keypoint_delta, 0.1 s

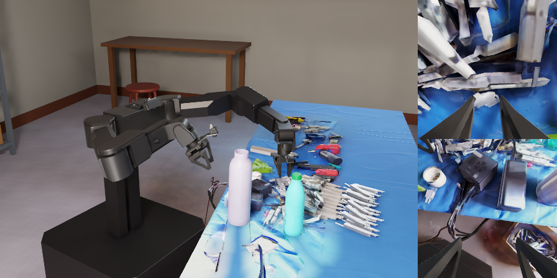R 1 665 1565, 61 79 -8, -13 0 -99, 67. L 306 785 1716, 1 98 -17, -100 -1 -8, 31. Base. Camera 798, 0 34 94, 100 0 0

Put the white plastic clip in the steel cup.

R500500500501501504499500495 L499480500503501504491501504 B500500500
